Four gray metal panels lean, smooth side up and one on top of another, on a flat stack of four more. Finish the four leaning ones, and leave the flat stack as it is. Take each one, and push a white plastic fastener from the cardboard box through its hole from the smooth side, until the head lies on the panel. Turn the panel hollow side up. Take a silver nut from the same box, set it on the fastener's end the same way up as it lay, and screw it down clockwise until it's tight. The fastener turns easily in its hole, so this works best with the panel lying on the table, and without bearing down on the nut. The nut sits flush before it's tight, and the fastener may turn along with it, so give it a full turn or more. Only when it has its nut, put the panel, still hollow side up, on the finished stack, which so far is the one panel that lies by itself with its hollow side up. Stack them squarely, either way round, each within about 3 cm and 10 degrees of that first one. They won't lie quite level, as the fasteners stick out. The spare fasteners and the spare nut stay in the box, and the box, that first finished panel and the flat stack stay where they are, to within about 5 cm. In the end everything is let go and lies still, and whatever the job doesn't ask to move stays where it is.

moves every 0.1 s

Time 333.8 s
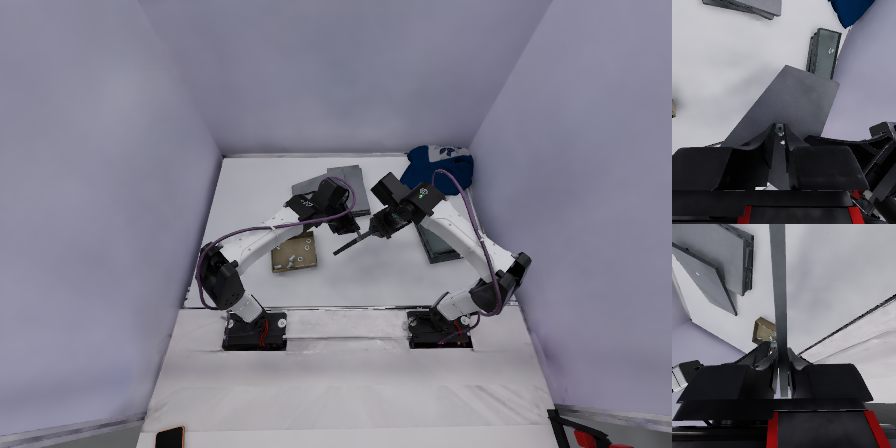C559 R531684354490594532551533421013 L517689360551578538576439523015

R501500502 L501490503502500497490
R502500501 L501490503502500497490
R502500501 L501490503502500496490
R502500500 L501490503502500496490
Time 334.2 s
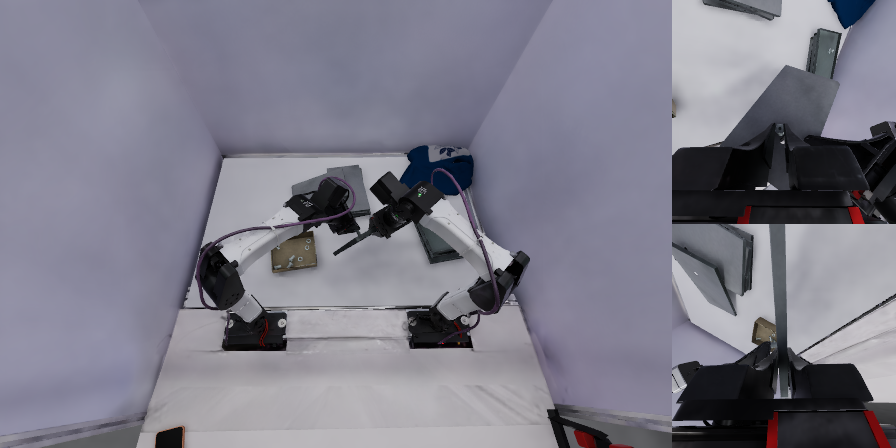C559 R531684354490594532552532421013 L517689360551578538576439523015

R502500500 L501490503502500497490
R502500500 L501491503502500497490
R502500500 L501491502502500497490
L501491502502500497490
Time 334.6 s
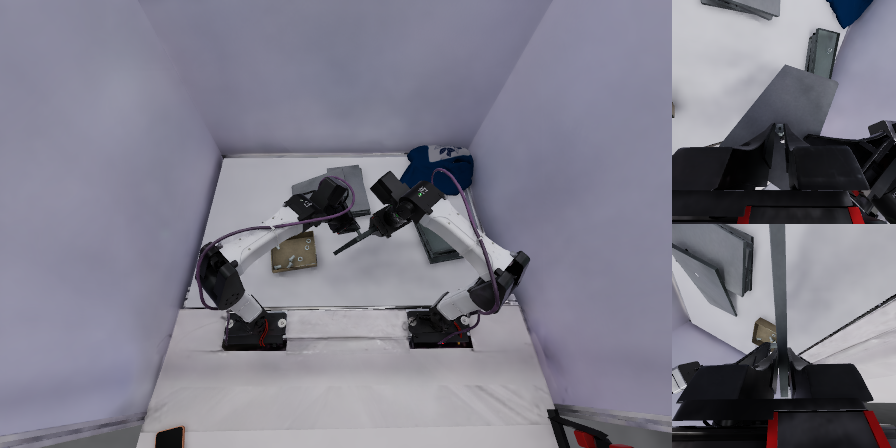C559 R531684355490594532551532420013 L517689361552577538575438523015

L500492501
L500494501
L500497500
hold
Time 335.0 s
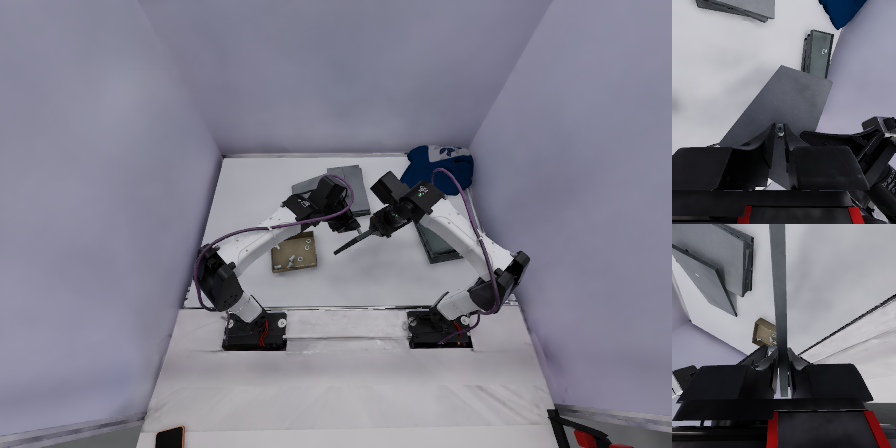C559 R531684355490594532551532420013 L517687361553575539574436522015

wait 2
L499500499
L497498497
L497498497
L497498497
L498500498
L498502498
